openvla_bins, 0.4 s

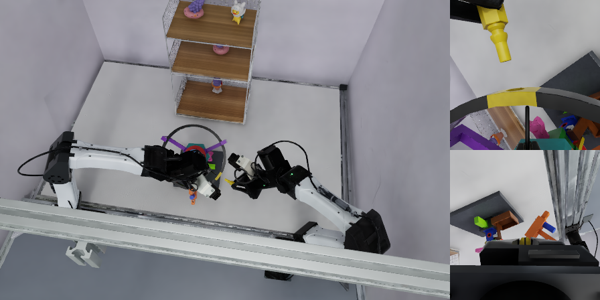R 36 113 1159, -74 20 65, -43 61 -67, 15. L -57 64 1165, 51 1 86, -64 67 37, 3. Camera 1202, 1 -54 -84

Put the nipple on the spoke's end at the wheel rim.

128 128 128 128 128 128 0 126 128 128 122 135 126 0
